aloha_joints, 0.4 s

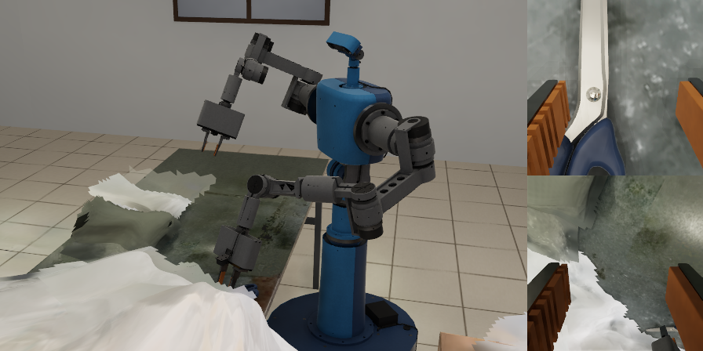R joints 24 86 -73 -88 -81 -7, 467 -87 307, 42 15 -90, -89 24 -38, 36. L joints 14 67 -73 -55 76 -79, 538 312 41, 38 16 -91, 39 -92 -1, 40. Camera 947 1737 904, -32 -88 -34, -94 34 0
[0.244, 1.173, -1.281, -0.957, 1.322, -1.385, 0.59, 0.414, 1.510, -1.271, -1.535, -1.422, -0.116, 0.52]

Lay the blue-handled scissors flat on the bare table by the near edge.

[0.247, 1.166, -1.278, -0.955, 1.312, -1.378, 0.59, 0.414, 1.510, -1.271, -1.535, -1.422, -0.116, 0.52]
